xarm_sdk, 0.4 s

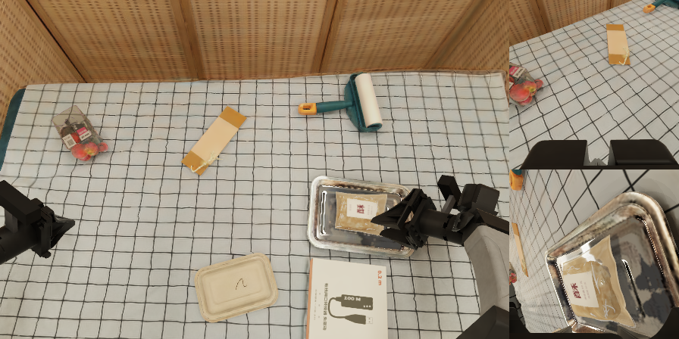R 426 -299 51, 40 60 -69, -39 -57 -72, 51. L 403 381 139, 65 -44 -63, -54 -84 3, 0. Camera 244 -14 871, 37 1 -93, 2 -100 -1
right.set_servo_cartesian([425.6, -299.0, 50.9, -133.9, 0.3, -34.0])
right.set_gripper_position(589)
left.set_servo_cartesian([402.6, 381.1, 139.1, 176.9, -51.2, -30.3])
left.set_gripper_position(0)

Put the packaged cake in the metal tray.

right.set_servo_cartesian([414.8, -316.4, 141.8, -136.4, -1.9, -34.0])
right.set_gripper_position(596)
left.set_servo_cartesian([402.7, 381.1, 139.3, 176.8, -51.3, -30.3])
